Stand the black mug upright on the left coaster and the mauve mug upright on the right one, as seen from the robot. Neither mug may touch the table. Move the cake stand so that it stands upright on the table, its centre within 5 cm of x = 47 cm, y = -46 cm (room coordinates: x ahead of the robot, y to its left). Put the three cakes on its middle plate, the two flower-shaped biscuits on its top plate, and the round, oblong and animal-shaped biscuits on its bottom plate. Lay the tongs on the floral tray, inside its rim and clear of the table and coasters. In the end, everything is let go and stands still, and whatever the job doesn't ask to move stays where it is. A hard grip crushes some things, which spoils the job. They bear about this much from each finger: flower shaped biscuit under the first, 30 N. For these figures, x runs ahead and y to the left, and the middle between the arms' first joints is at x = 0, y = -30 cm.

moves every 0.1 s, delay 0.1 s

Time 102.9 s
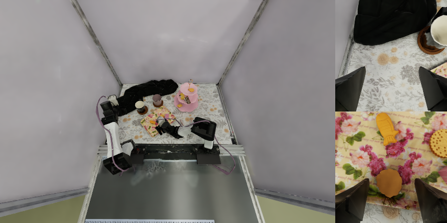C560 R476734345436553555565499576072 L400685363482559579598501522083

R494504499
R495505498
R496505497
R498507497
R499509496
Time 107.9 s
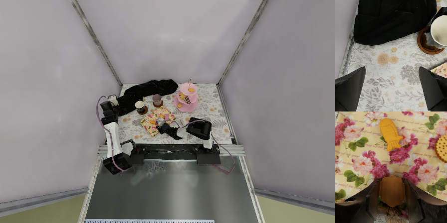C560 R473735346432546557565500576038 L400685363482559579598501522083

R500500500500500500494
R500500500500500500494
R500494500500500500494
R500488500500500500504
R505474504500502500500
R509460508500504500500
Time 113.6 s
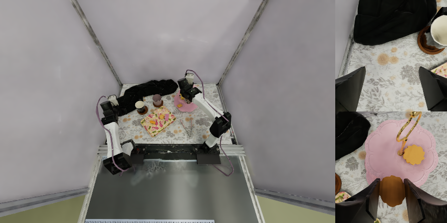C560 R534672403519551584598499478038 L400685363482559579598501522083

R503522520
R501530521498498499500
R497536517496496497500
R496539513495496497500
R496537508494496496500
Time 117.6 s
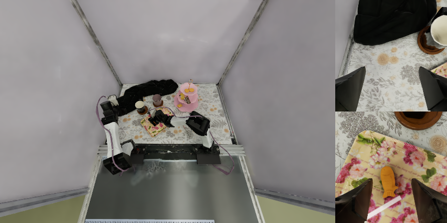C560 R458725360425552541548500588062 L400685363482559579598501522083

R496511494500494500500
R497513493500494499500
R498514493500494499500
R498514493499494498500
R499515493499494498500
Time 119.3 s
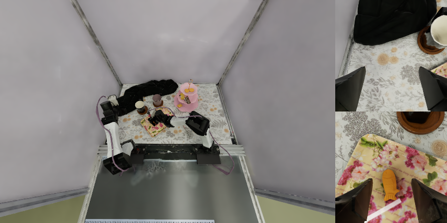C560 R457725360423550540546500589062 L400685363482559579598501522083

R499510495500496499500
R499509495500496499500
R499509495500496499500
R500509496500497499500
R500509495499497499500
R500509496499497499500
R500513495499496498500
R499516494499496498500
R499518494499496498500
R498519494499496498500
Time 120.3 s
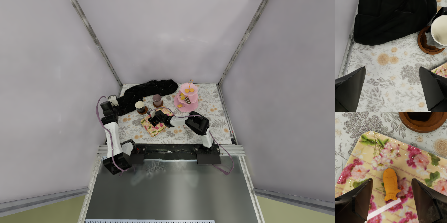C560 R456727359423551538545500589062 L400685363482559579598501522083

R498518495500496499500
R497518494500495499500
R497518494500495499500
R497518494500495499500
R497518494500496499500
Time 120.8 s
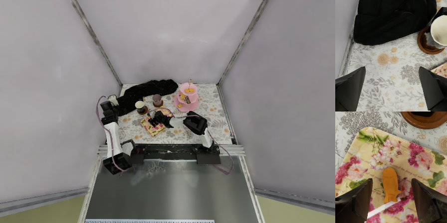C560 R456730359423552538544500590062 L400685363482559579598501522083

R496517495500496500500
R496517495500496500500
R495517495500496500500
R496514495500496500500
R497513495500496500500
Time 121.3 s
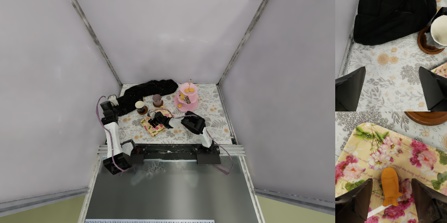C560 R456734359423552538544500590062 L400685363482559579598501522083

R498513494500496500500
R498514494500496500500
R499516493500496499500
R501518493499496499500
R503520492499496498500
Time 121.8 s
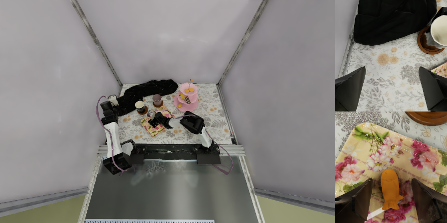C560 R455735360422551538544500590062 L400685363482559579598501522083

R504520491499496498500
R505520491498497497500
R506520491498497496500
R507520490498497496500
R507520490498497496500
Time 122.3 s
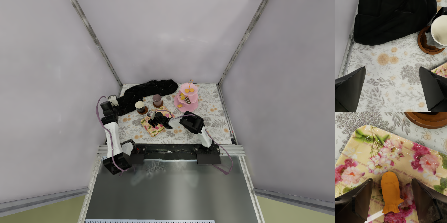C560 R454735360421549538543500590062 L400685363482559579598501522083

R507520490498497496500
R507520490498497496500
R507520490498497496500
R507520490498497496500
R508520491498497495500
R508520491497497495500
R500500500500500500500
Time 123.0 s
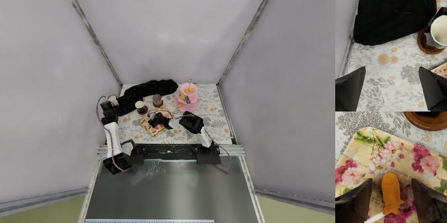C560 R453735360420546538542500591062 L400685363482559579598501522083

hold
hold
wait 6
R501501500500500500494
R500501500500500500494
R500501500500500500488
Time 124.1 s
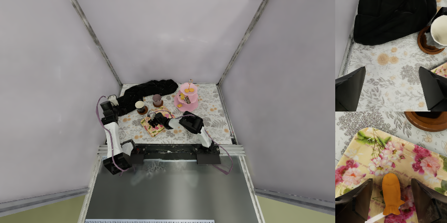C560 R453735360420546537542500591056 L400685363482559579598501522083

R501501500500500500488
R501501500500500500488
R501501500500500500488
R501501500500500500488
R501501500500500500488
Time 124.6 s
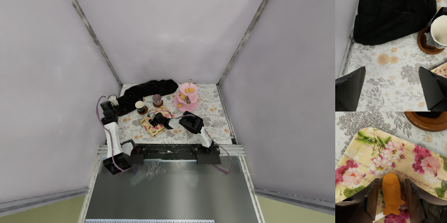C560 R453735360420546537542500591036 L400685363482559579598501522083

R501501500500500500488
R501501500500500500488
R501501500500500500488
R501501500500500500488
R500501500500500500494
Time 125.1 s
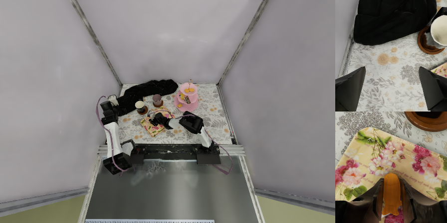C560 R453735360420546537542500591026 L400685363482559579598501522083

R500501500500500499494
R501494500500500499494
R501488500500500499504
R508475501
R516463502500501500500
R534455505501503501500
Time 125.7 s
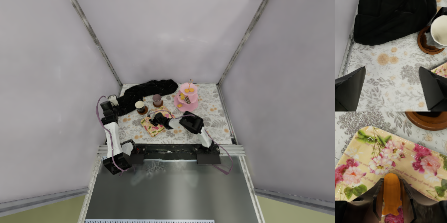C560 R454735359420548537542500591026 L400685363482559579598501522083

R546448508502503504500
R561451513503504505500
R569458514503504505500
R572464512504503505500
R571467510504502505500
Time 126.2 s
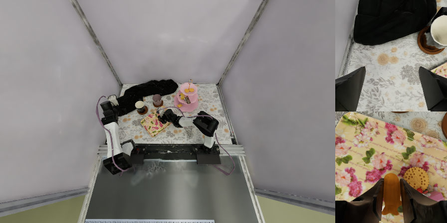C560 R477724362424548543549500587026 L400685363482559579598501522083

R569468509504501505500
R569470509504500505500
R569475511504500505500
R569482512504499504500
R568491514503498504500
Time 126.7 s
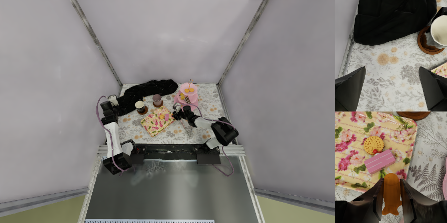C560 R512716370427544553559500581026 L400685363482559579598501522083

R566496514503497503500
R565498515503496503500
R563498515504495504500
R563497516504495504500
R562499517504495504500
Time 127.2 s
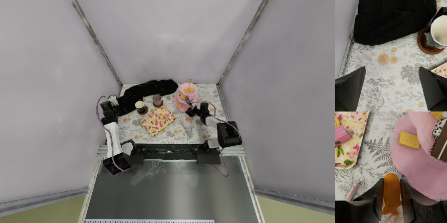C560 R544718378432542560567501574026 L400685363482559579598501522083

R560497520504495504500
R560490526507494504500
R548488527508494504500
R537490525507494503500
R514492520506494503500
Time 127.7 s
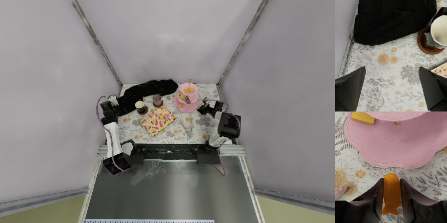C560 R569722386435541564571503571026 L400685363482559579598501522083

R499492518506494503500
R492490515506495503500
R491487515506496502500
R491484514506496502500
R492483512505496503500
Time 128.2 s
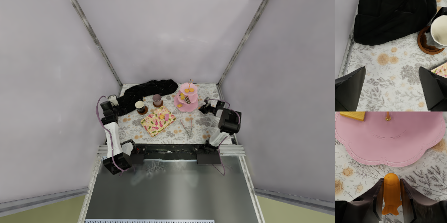C560 R571725390433540563570502572026 L400685363482559579598501522083

R494484511505497503500
R495484510504497503500
R495484510504497502500
R494485509504497502500
R494485509504497502500
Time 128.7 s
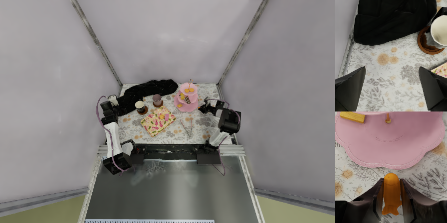C560 R571725390433539563569502572026 L400685363482559579598501522083

R495485509504497502500
R495485508504497503500
R495485508503497503500
R495485508503497503500
R495485508503497503500
R495485508503497503500
R495485508503497502500
R495485508503497502500
R495485508503497502500
R495485508503497502500
R495485508503497502500
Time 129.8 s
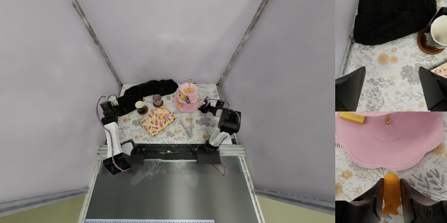C560 R571724391433539564569501572026 L400685363482559579598501522083

R495487506503497503500
R495491503502497503500
R496496499500498502500
R497497499
R498498500
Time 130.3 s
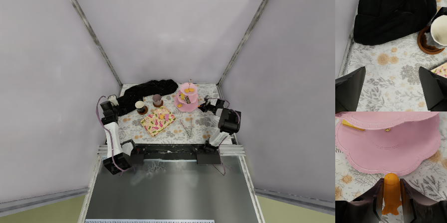C560 R570721393432536563568500573026 L400685363482559579598501522083

R498498500
R499497500
R499498500
R499498500
R495499502
R491501504501500501500
R483504509501502501500
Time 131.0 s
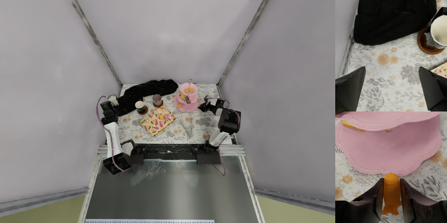C560 R570721393431536563568501574026 L400685363482559579598501522083

R477508514501503501500
R474514516500506500500
R475518516499508500500
R480519515499509499500
R486516516500509499500
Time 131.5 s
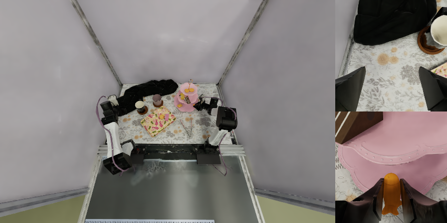C560 R558723398429534562566501575026 L400685363482559579598501522083

R493514514500508499500
R497513513501507499500
R500510511501506499500
R501506511502505498500
R503502509502504498500
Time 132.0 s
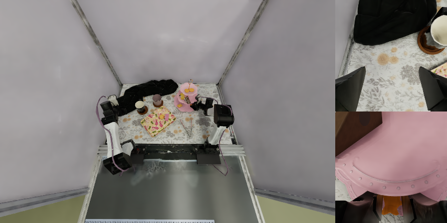C560 R553729401432536564569504572026 L400685363482559579598501522083

R504499508503504498500
R505497508503504498519
R505497508503504498519
R504497507503503498516
R504497507503503499500
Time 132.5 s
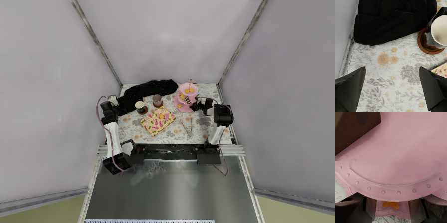C560 R553729401433536564570503571044 L400685363482559579598501522083

R507494503503503499500
R510492500502503499500
R513489496502503498500
R516487493502503498500
R518486489502503498500
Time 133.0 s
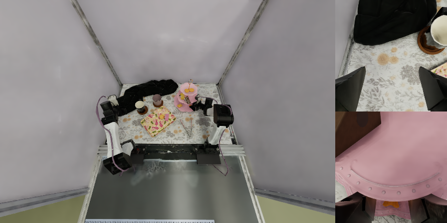C560 R553727401433536565570503571044 L400685363482559579598501522083

R520489485501503499500
R518492474499505498500
R515492466498506498500
R500489459498509497507
R488488459498513497507
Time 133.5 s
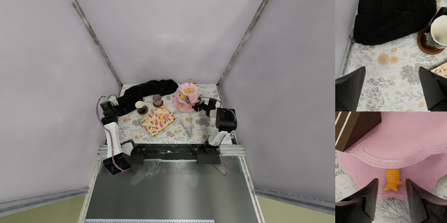C560 R558721394436535568573502568046 L400685363482559579598501522083

R468494460496518497510
R450499463494521497505
R445502468494525497508
R450501473495530497505
R457501475495534497508
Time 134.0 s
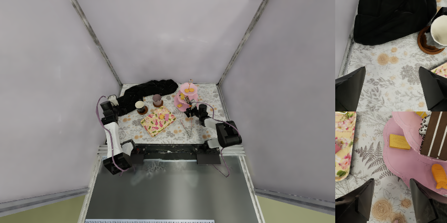C560 R535717378441540571577502563058 L400685363482559579598501522083

R461503476495536497500
R463501478495537496507
R461493485498538497500
R461493488499539497507
R465497487499538496505
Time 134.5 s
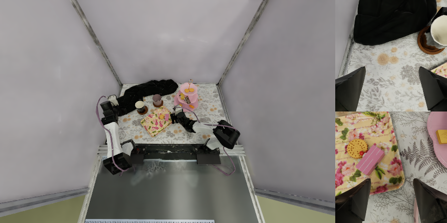C560 R503716363461548578590504543068 L400685363482559579598501522083

R477508492499537495506
R488514497500534495500
R505521506501529495500
R515523511502524495500
R519517512504518495500
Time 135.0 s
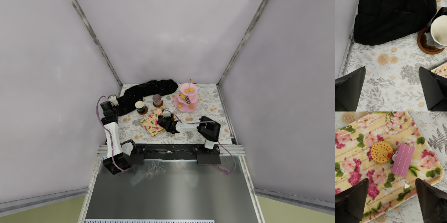C560 R489721359483554583598503518074 L400685363482559579598501522083

R516508512505513497500
R513499511506509498500
R511494510506507499500
R511494510506507498500
R511494510506507498500
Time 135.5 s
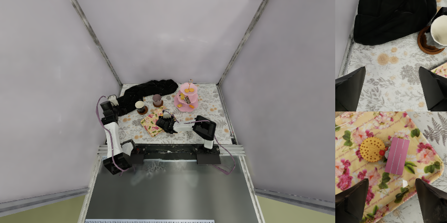C560 R491726359490555583599501511074 L400685363482559579598501522083

R511494510506507498500
R511494510506506498500
R511494510506506497500
R511494510506506497500
R511494510506506497500
R511494510506506497500
R511494510506506497500
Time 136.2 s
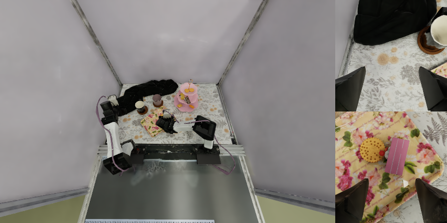C560 R491726359491555583599502510074 L400685363482559579598501522083

R510494509505505498500
R508496507504504498500
R506497505503503499500
R504498503502502499500
R504499503
